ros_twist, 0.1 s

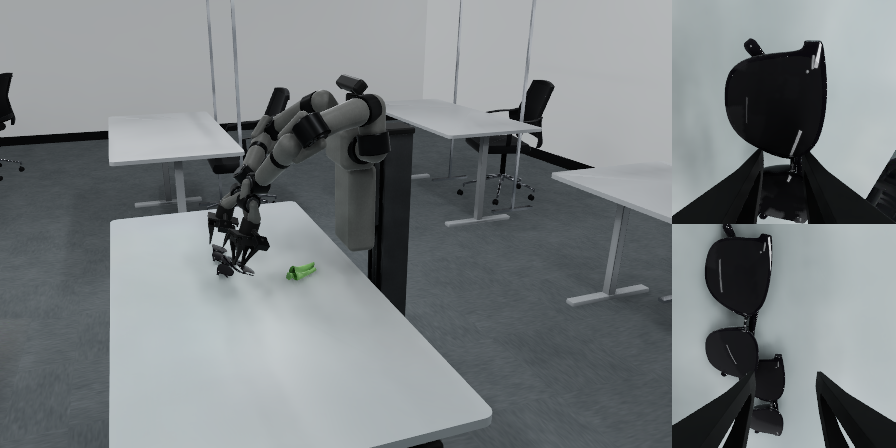R 472 -142 92, 29 -3 -96, 95 -9 29, 43. L 438 100 116, 36 9 -93, 89 25 37, 27. Base. Camera 681 1759 840, -30 -89 -34, -95 32 0

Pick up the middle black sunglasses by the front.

right_twist: {linear: {x: -0.057, y: 0.020, z: 0.002}, angular: {x: -0.10, y: -0.03, z: -0.42}}
right_gripper: {position: 0.053}
left_twist: {linear: {x: 0.003, y: 0.036, z: 0.008}, angular: {x: 0.00, y: 0.00, z: 0.00}}
left_gripper: {position: 0.023}
cmd_vel: {linear: {x: 0.000, y: 0.000}, angular: {z: 0.00}}
